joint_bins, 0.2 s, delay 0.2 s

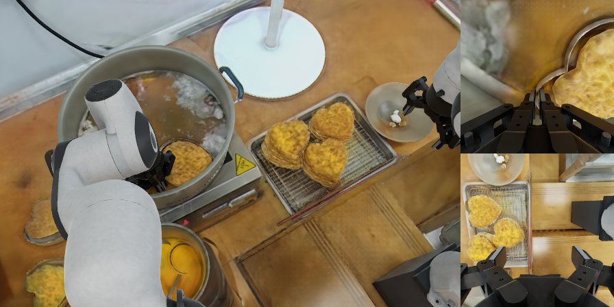R joints -1 -40 0 -154 0 112 46, 322 -372 426, -4 -1 -100, -100 1 4, 85. L joints -24 30 6 -101 -11 115 -64, 557 157 252, -27 -4 -96, 12 -99 0, 5. Camera 196 171 1182, 34 -20 -92, -51 -86 0

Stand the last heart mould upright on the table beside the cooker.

128 128 128 128 128 128 128 255 128 123 128 130 129 121 127 1
